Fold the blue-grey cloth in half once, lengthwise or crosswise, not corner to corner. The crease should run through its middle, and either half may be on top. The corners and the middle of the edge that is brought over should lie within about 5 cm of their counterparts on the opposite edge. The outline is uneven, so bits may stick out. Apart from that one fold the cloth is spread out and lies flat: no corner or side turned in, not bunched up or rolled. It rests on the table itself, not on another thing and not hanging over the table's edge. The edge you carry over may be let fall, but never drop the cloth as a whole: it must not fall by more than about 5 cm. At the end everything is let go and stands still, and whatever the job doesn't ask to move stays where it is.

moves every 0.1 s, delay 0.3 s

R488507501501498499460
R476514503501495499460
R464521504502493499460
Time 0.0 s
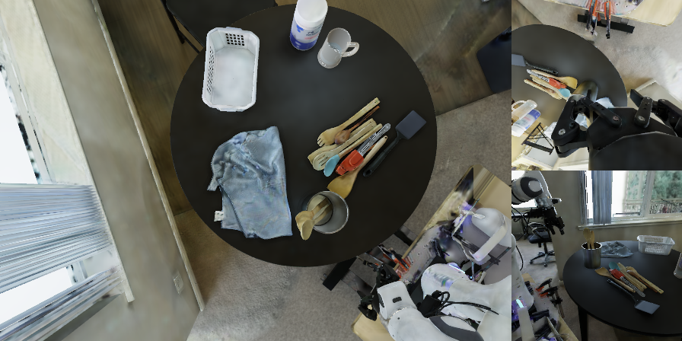C587 R581742180494597522456517412088e696641135

R455525506503492498463
R450526508503491497472
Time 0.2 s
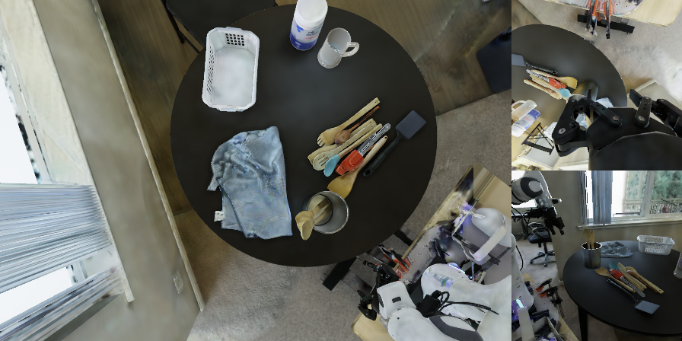C587 R580743180493597522457517411076e694640136

R459520507502494497482
R458520506501495497491
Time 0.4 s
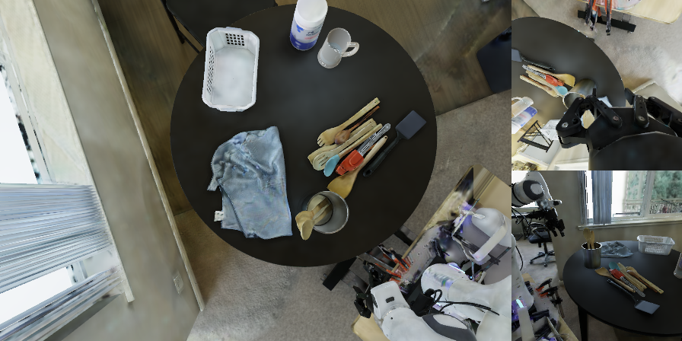C587 R576746180492597523461518410058e689638138

R456520506501495498500
R451522506502493499500
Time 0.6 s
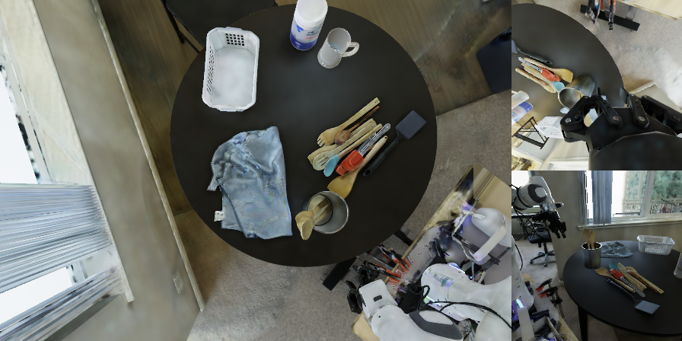C587 R569750181493597524467521408040e679636141

R460517504501495499500
R458519504501495499500
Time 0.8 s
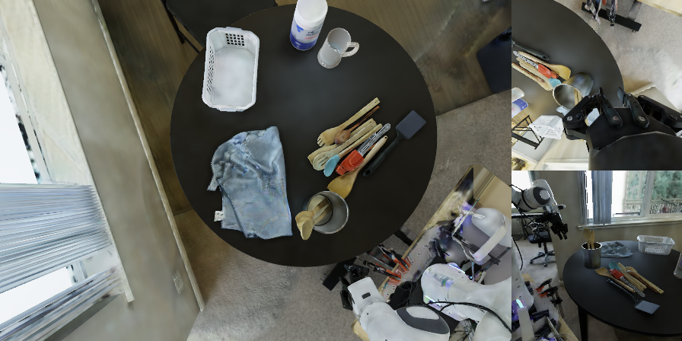C587 R564753182493597525470522407040e672635145

R456520505501495499500
R451522506502494499500
